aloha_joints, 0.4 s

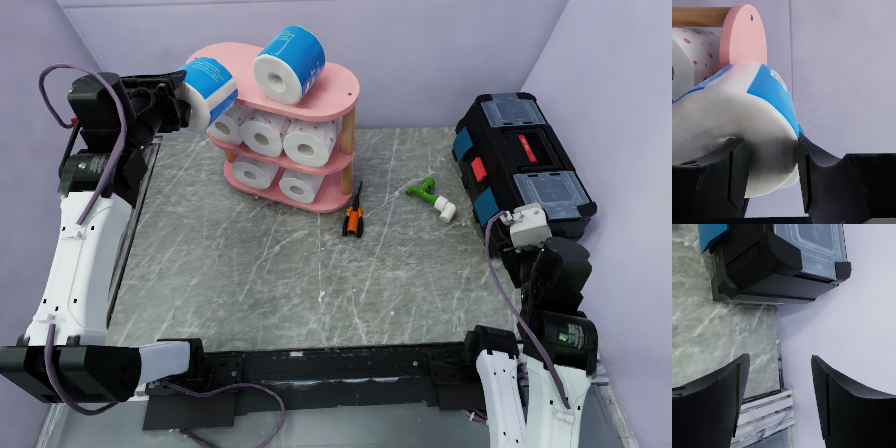R joints -13 19 42 -51 14 -36, 153 -401 229, 80 -42 -43, -9 -79 61, 55. L joints -2 72 84 -25 -2 -89, 410 264 436, 98 0 -19, 19 -2 98, 37. Camera -155 12 860, 53 -3 -85, -4 -100 1
[-0.032, 1.260, 1.471, -0.439, -0.027, -1.556, 0.43, -0.231, 0.329, 0.740, -0.895, 0.241, -0.634, 0.63]

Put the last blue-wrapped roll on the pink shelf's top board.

[-0.033, 1.244, 1.510, -0.336, -0.027, -1.563, 0.00, -0.231, 0.329, 0.740, -0.895, 0.241, -0.634, 0.63]
